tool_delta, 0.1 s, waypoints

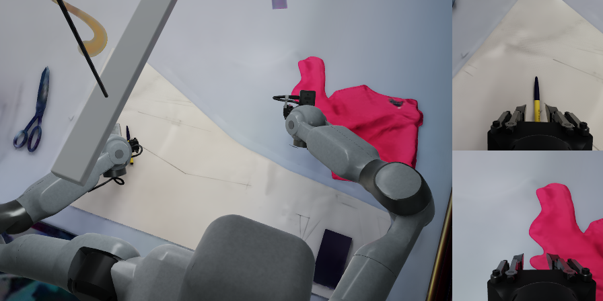R 216 1489 674, 3 85 53, 100 0 -5, 40. L -301 1490 558, -8 89 46, 99 0 17, 35. Camera 1542, 0 94 34, 100 0 0

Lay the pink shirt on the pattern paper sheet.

R498500503500500500499 L500500505499501501499
